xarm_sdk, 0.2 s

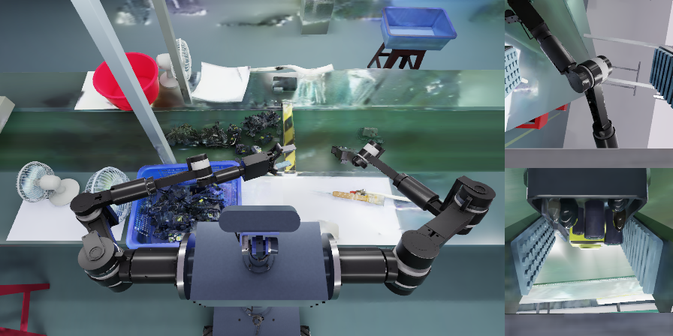R 653 -434 36, 67 -7 -74, 15 99 4, 44. L 431 -136 341, 40 -90 -15, 17 -9 98, 82. Camera -140 7 1266, 49 1 -87, 0 -100 -1
right.set_servo_cartesian([652.6, -434.1, 36.3, 176.8, 42.0, 169.2])
right.set_gripper_position(441)
left.set_servo_cartesian([430.6, -136.0, 341.1, 99.0, 6.5, 24.9])
left.set_gripper_position(824)

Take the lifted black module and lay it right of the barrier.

right.set_servo_cartesian([652.6, -433.5, 34.3, 176.6, 41.9, 169.0])
right.set_gripper_position(381)
left.set_servo_cartesian([430.7, -136.0, 341.0, 99.0, 6.6, 24.9])
left.set_gripper_position(850)
